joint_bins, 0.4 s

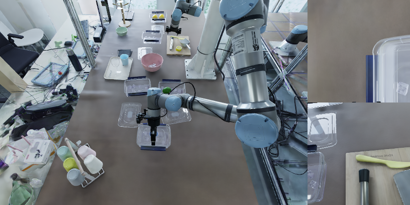R joints 16 -75 130 -132 92 172, 247 -353 140, 2 -51 -86, -99 10 -8, 88. L joints -51 -78 -109 -89 -97 -40, 389 760 111, -1 61 -79, 0 -79 -61, 32. Camera 368 1123 1015, 3 -59 -81, -100 -4 0

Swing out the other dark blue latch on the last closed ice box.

128 128 128 128 128 128 255 134 123 124 136 129 122 94
